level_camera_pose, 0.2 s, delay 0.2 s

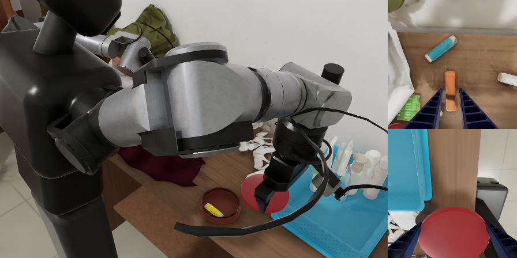R 182 625 519, -1 100 0, -68 -1 -74, 96. L -91 769 1129, 37 82 44, 77 0 -64, 28. Camera 790, 0 64 77, 100 0 0
R546656380499600500432499426096 L477692532537582544577500436028

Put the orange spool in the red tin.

R546656380499600500432499426080 L477693532537582544577500436000
